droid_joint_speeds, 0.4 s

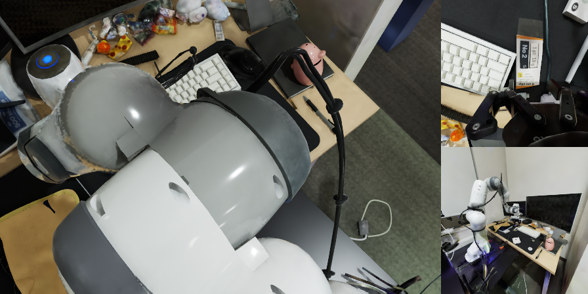R joints -7 22 2 -125 -1 149 -15, 560 -40 67, 1 2 -100, -19 98 2, 70. Camera 125 12 936, 25 -25 -93, -71 -71 0

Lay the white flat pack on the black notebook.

[0.02, 0.06, 0.00, 0.04, 0.00, 0.02, 0.00, 0.21]
